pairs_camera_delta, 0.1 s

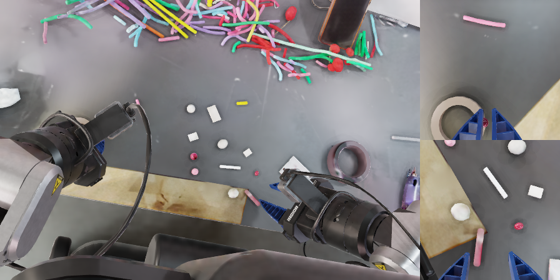R 119 109 849, -59 -16 79, 59 -76 29, 33. L -199 3 765, 13 -14 98, 60 80 4, 7. Camera 855, 27 -15 -95

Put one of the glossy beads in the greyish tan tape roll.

R: position x=-14 y=+2 z=-3 rotation rx=+0.3 ry=-0.6 rz=-0.7 grip=-1 | L: position x=-17 y=-5 z=-1 rotation rx=+0.5 ry=-0.2 rz=-1.8 grip=-4
